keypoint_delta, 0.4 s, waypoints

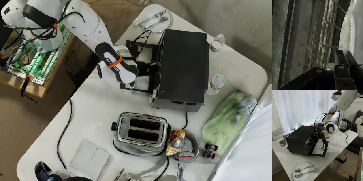R 133 1343 551, 88 41 22, 40 -91 9, 5. Camera 1449, 0 95 31, 100 0 0

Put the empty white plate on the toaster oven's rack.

R498499501502495501498504500
